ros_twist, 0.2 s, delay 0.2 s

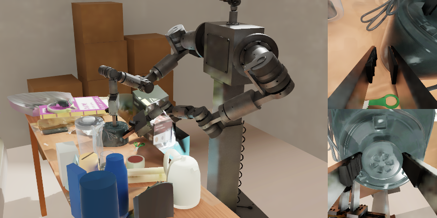R 551 -222 123, -1 0 -100, -33 -95 0, 55. L 518 -132 76, 75 -25 -61, -17 -97 18, 16. Camera 941 1677 911, -32 -88 -34, -94 34 0

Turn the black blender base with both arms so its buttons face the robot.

right_twist: {linear: {x: -0.001, y: 0.000, z: 0.000}, angular: {x: 0.00, y: 0.00, z: -0.15}}
right_gripper: {position: 0.014}
left_twist: {linear: {x: 0.012, y: 0.015, z: 0.004}, angular: {x: 0.02, y: -0.06, z: -0.09}}
left_gripper: {position: 0.017}
